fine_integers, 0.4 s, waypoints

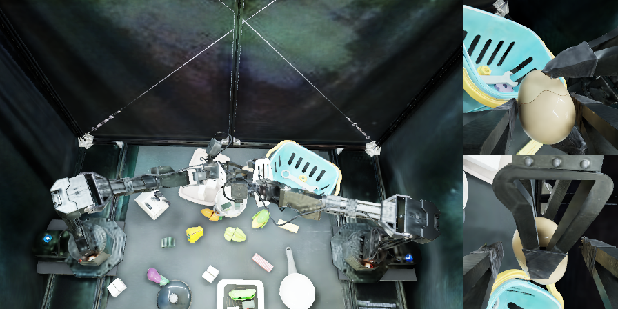R 210 -59 231, 60 41 -68, 73 7 68, 59. L 217 -58 221, 23 -96 -17, -64 -28 71, 40. Camera -224 22 1237, 44 -2 -90, 2 -100 3
21034,-5892,23099,16574,21112,11094,5922,21732,-5819,22129,17379,-4682,7299,4011

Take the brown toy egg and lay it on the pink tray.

18465,-7819,26081,16577,21109,11104,6036,23053,-3834,20312,17731,-5212,7801,3398
